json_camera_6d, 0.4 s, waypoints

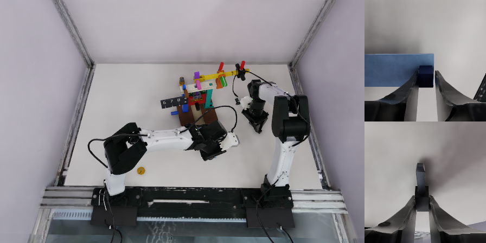R 358 30 1094, 8 57 82, 82 -51 27, 16. L 124 142 977, 50 35 80, 22 84 -50, 18. Camera 990, -1 -49 -87
{"right": {"position": [0.358, 0.030, 1.094], "rotation": [-0.566, -0.651, 0.506, 0.820, -0.506, 0.267], "gripper": 0.016}, "left": {"position": [0.124, 0.142, 0.977], "rotation": [0.839, -0.424, -0.341, 0.220, 0.838, -0.500], "gripper": 0.018}}

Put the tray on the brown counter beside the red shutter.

{"right": {"position": [0.357, 0.030, 1.093], "rotation": [-0.566, -0.651, 0.506, 0.820, -0.506, 0.267], "gripper": 0.000}, "left": {"position": [0.125, 0.144, 0.988], "rotation": [0.842, -0.419, -0.340, 0.210, 0.835, -0.509], "gripper": 0.000}}
